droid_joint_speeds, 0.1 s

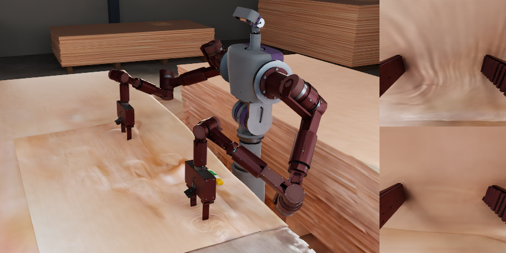R joints 149 -45 -126 -88 64 117 22, 479 -432 18, 1 -1 -100, 8 -100 1, 92. L joints 51 58 -50 -112 -54 116 -56, 392 380 16, 0 -1 -100, 7 -100 1, 92. Camera 894 1679 837, -32 -88 -34, -94 34 0

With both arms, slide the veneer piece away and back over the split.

[0.00, 0.00, 0.00, 0.00, 0.00, 0.00, 0.00, 0.00, 0.00, 0.00, 0.01, 0.01, 0.01, -0.01, 0.01, 0.00]
